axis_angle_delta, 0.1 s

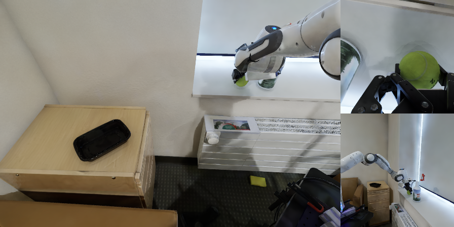R 656 -478 36, 27 -22 -94, 60 80 -2, 65. Camera 299 371 605, 53 -47 -70, -67 -75 0

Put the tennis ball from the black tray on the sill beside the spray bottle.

position: 0.3 -0.1 0.2; rotation: 0.76 -0.48 0.44 1.3; gripper: 2.6
